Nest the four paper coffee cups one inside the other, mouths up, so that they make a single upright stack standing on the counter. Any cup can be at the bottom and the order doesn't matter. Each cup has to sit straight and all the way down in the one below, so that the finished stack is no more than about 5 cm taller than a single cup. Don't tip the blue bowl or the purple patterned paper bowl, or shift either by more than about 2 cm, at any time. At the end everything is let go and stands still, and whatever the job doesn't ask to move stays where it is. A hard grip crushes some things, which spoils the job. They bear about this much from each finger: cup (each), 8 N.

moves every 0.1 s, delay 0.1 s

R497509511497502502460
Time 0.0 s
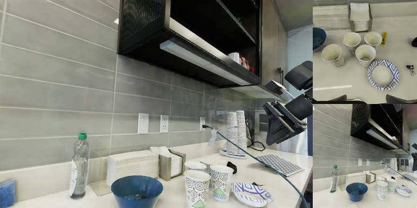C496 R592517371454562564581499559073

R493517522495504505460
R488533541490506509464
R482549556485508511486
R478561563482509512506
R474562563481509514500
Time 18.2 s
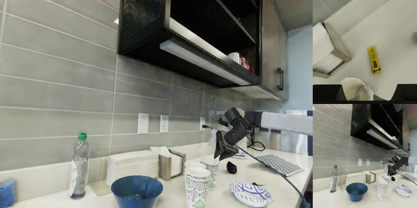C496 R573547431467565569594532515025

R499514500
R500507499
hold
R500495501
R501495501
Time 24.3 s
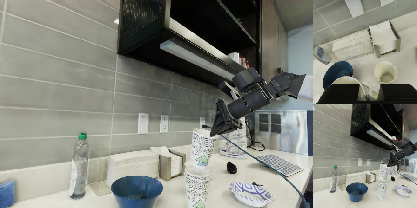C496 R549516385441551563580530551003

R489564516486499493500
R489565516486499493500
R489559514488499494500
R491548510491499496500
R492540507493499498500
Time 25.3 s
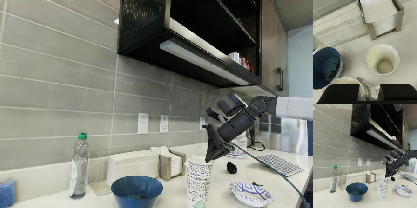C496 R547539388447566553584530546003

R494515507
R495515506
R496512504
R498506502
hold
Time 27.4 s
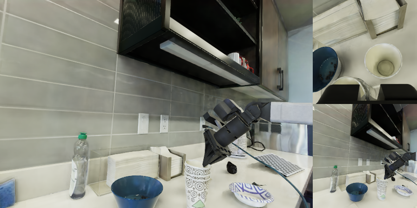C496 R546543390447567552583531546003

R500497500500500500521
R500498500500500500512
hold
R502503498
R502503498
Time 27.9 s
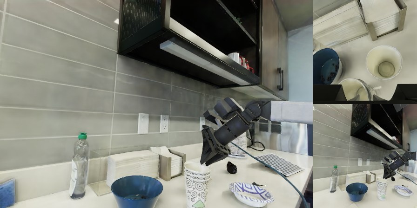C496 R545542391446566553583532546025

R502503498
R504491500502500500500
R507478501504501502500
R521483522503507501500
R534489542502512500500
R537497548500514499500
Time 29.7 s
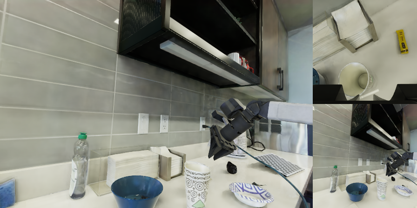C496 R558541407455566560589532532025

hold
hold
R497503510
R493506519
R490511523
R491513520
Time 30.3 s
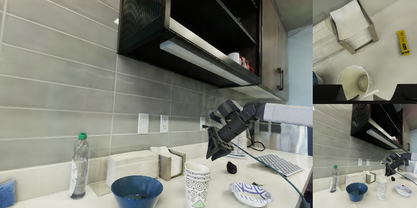C496 R557542409455567560589532532025

R493511514
R494504513
R497497510
R498497507
R498498506
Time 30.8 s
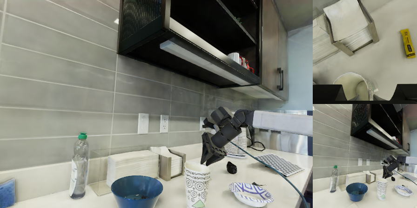C496 R553549414456568558590531531025

R497501506
R496504506
R496507506
R497507506
R498503506
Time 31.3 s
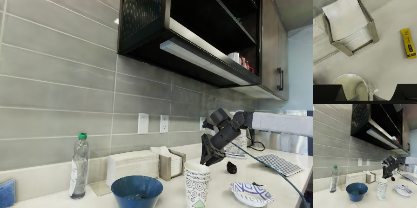C496 R553551414456568558590531531025

R498499506503500501500
R498498506
R499498506
R499498505
R499498505
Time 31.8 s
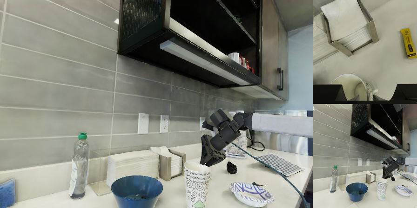C496 R552551415457568559590531531025

R499498505
R500499503
hold
hold
hold
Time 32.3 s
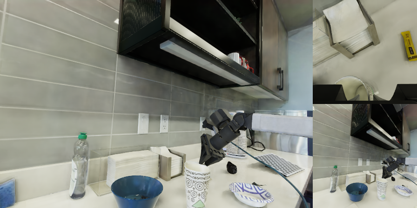C496 R552551416456566560590531532025

hold
R500502500
R500502500
R501502500
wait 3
R500500499500500500481
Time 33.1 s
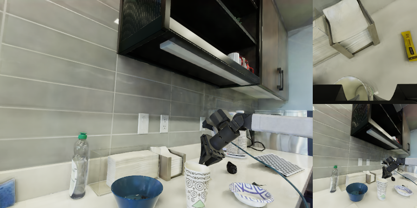C496 R552551416456567560590531532025

R500500499500500500481
R500500499500500500493
hold
hold
hold
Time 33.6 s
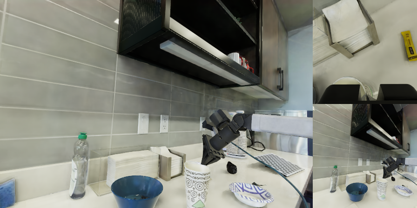C496 R552551416456567560590531532003

R501485497503500502500
R502472494506500503500
R504454490509499504500
R506436488513499505500
R506420486517499507500
R505412484518499508500
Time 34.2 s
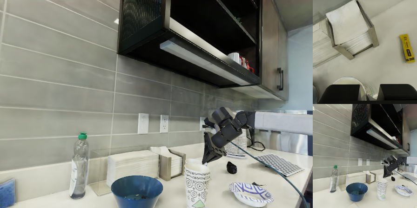C496 R553548415456565562590530533003

R505412483519498509500
R504417485518498508500
R503419483518498508500
R503419480517498508500
R499429466513496506500
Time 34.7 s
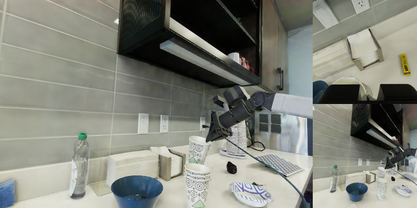C496 R554523410450548572587530540003

R497437455510494505500
R495459445504492502500
R494478442499491500500
R496494448495492498500
R496506454493493497500
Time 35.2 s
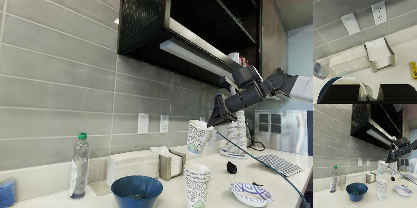C496 R550508394441540570581529551003

R500506470494496498500
R503500480496498499500
R506490488
R505485490
R505484491500500503500
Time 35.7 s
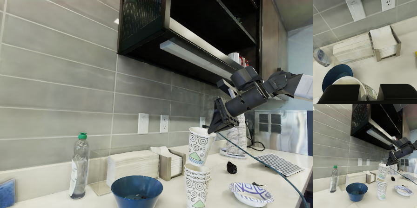C496 R548514387441548565580528553003

R505484491500500503500
R505484492500500504500
R503483493501500504500
R502486495502500503500
R500492498
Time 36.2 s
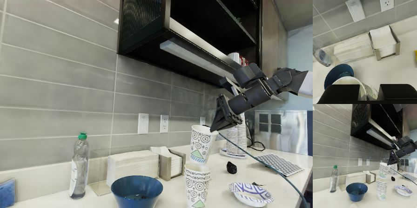C496 R550510385440547565580530552003

R498501500
R497505502
R497506502
R497506502
R497506502
R497506502
R498506503
R498506503
R498505503
R498505502
R499503502
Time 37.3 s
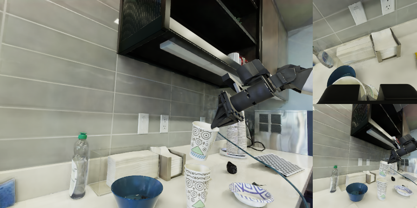C496 R550508384439545565579530553003

hold
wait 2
R499511503497500499500
R497522505494500497500
R495536508491500495500
R494547508489500494500
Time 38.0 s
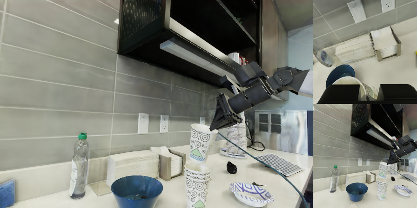C496 R548512385440547564580530552003

R495553509487500493500
R497555510486500493500
R498549510487501495500
R500546507488501495500
R502538503490501496500
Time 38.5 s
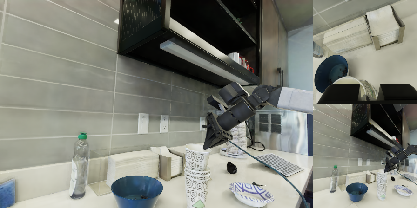C496 R545530389444561557582529549003

R502531502492500498500
R502520502495500499500
R502512503497501500500
R501505504
R501503503
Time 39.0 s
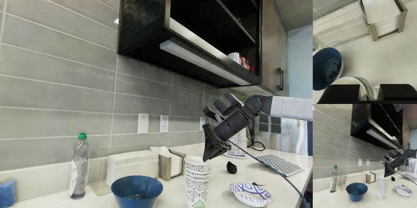C496 R545538389447567552583529547003

R502504503
R502504502
R502504502
R502503501
hold
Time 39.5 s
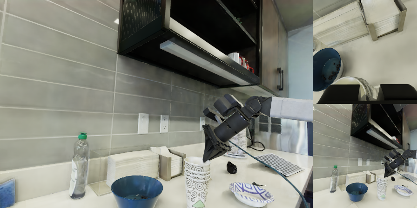C496 R545539390447567552583530546003

hold
hold
hold
hold
R500499500500500500522
R500499500500500500522
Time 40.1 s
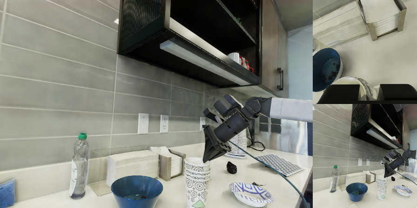C496 R545540390447567552583531546008

R500498500500500500512
hold
hold
hold
hold
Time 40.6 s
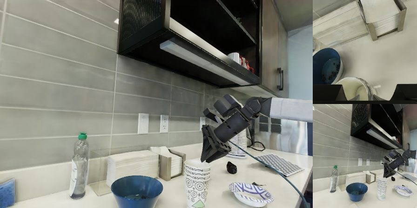C496 R545540390447567552583531546025

hold
R502484498503500502500
R505470495505500503500
R523464478504500502500
R540458462502500501500
R549462453500500499500
R548471454498500498500
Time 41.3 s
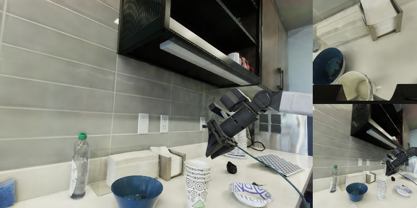C496 R551532385446565553583531546025

R532487470
R518506483496500496500
R509515492496500496500
R506515494496500496500
R505509495497500497500
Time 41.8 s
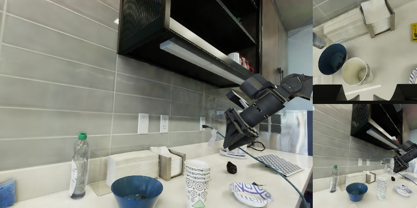C496 R560525377445564553583532546025

R504505496
R504504497
R503503497
R502501498
R502498498
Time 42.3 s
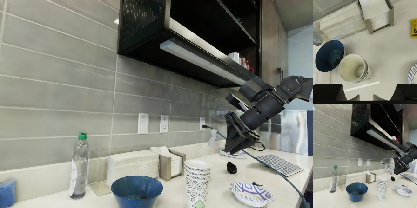C496 R560527376447567552583531546025

R501497499
R501496499
R501497499
R501497499
R500497500
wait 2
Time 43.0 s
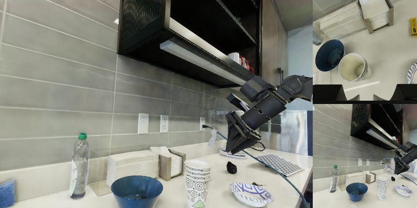C496 R561527375447567552584531546025

hold
hold
hold
hold
hold
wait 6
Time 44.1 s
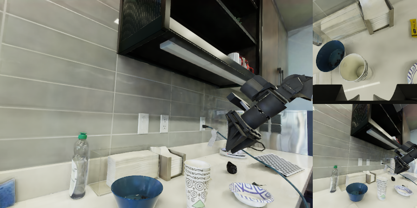C496 R561526375447566552583531546025

done
